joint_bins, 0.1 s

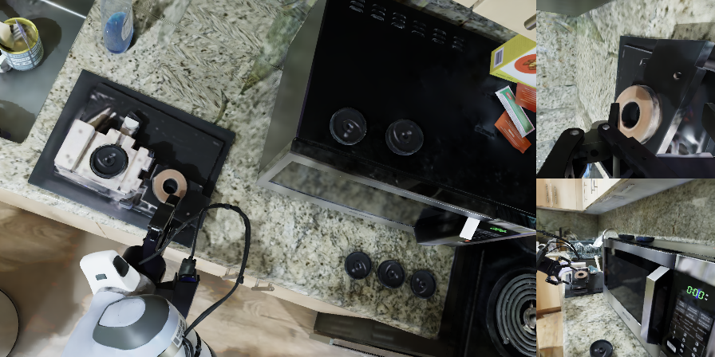R joints 28 12 -1 -133 -101 135 43, 591 158 85, 77 -39 -50, -51 10 -86, 75. Camera 452 208 1006, 21 -25 -95, -5 -97 24

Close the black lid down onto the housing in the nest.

128 128 128 128 128 128 128 218
